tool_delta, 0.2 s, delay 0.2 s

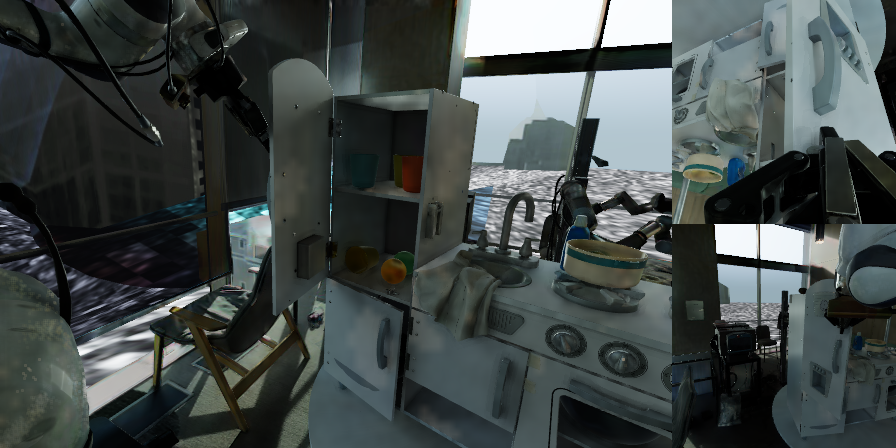R -128 9 658, 56 80 22, -38 1 92, 0. Camera 266, 1 24 97, 100 -3 0

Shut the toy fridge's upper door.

R430429558482491481499
